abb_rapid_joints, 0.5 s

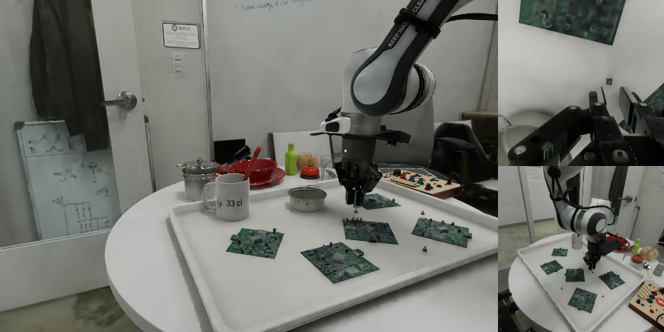R joints -22 36 16 -116 -19 150 -79, 587 -52 39, 0 0 -100, -100 6 0, 18. Camera 129 497 305, 84 -47 -25, -49 -87 -2
MoveAbsJ [-22.5,36.5,16.5,-116.3,-18.6,149.7,-78.7], vmax, fine, tool0;
g_MoveTo 17.5;

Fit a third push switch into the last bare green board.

MoveAbsJ [-22.1,36.9,16.1,-116.0,-18.9,149.7,-77.5], vmax, fine, tool0;
g_MoveTo 16.7;
